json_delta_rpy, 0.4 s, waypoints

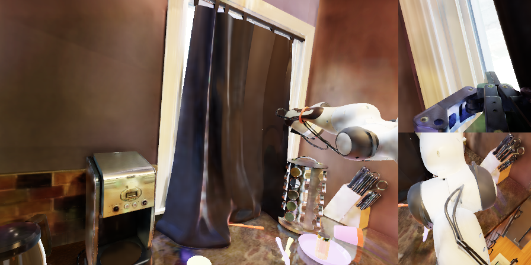R 779 -552 507, 81 -51 -31, 58 78 24, 0. Camera 50 619 538, 84 -54 -10, -54 -84 8

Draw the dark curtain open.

{"arm": {"position": {"x": 1.1, "y": -0.8, "z": -0.9}, "rotation": {"roll": 0.3, "pitch": -0.1, "yaw": 0.0}, "grip": 0.00}}
